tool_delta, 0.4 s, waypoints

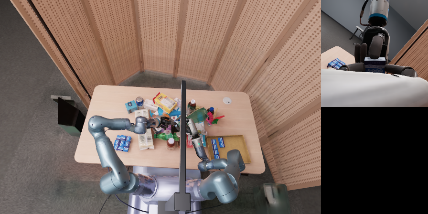R 110 1015 479, -99 -11 4, 10 -61 78, 32, tips -26 95 111, -45 125 133, -46 75 91, -54 66 72, -70 68 55. L 98 1016 480, 99 11 -4, -6 78 62, 32, tips -4 93 118, 12 124 139, 18 75 88, 38 80 89, 57 85 83. Camera 1308, 0 86 51, 100 -1 0

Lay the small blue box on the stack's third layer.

R500500500500500500484t500500500r500500500 L500500500500500500479t500500501i500501500r500500500l500500500
